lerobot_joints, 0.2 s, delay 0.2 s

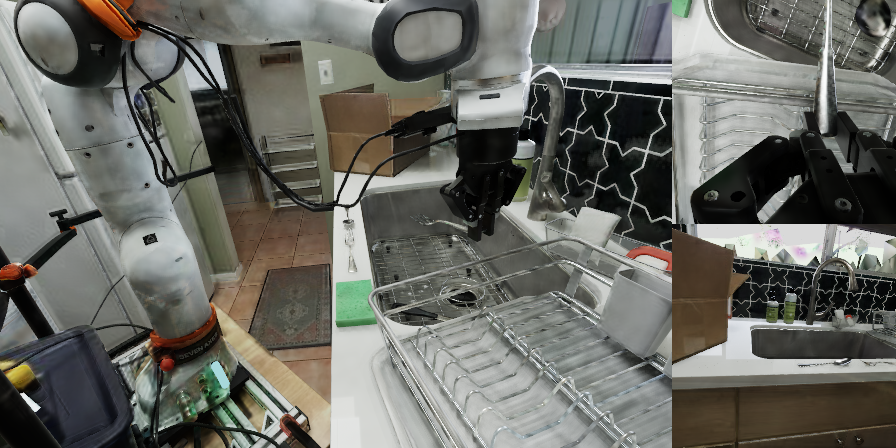R joints -12 -3 -42 -110 1 110 57, 335 -447 434, 5 0 -100, 93 -37 5, 20. Camera -113 -626 683, 60 67 -44, 70 -70 -11
{"j1.pos": -12.0, "j2.pos": -2.7, "j3.pos": -41.8, "j4.pos": -110.3, "j5.pos": 0.9, "j6.pos": 110.2, "j7.pos": 56.9, "grip.pos": 22}

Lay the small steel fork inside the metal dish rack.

{"j1.pos": -18.2, "j2.pos": 7.9, "j3.pos": -46.0, "j4.pos": -97.7, "j5.pos": 11.0, "j6.pos": 101.6, "j7.pos": 46.1, "grip.pos": 0}
